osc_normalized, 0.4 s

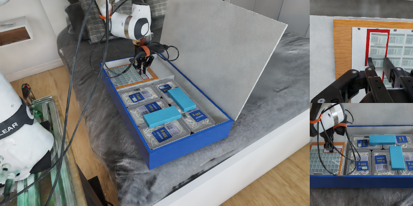R 476 459 102, -12 4 -99, -99 -6 12, 22. Camera 216 -453 682, 24 72 -65, 91 -40 -11

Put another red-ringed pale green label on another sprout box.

[-0.021, -0.278, 0.138, -0.041, 0.015, -0.406, 0.73]
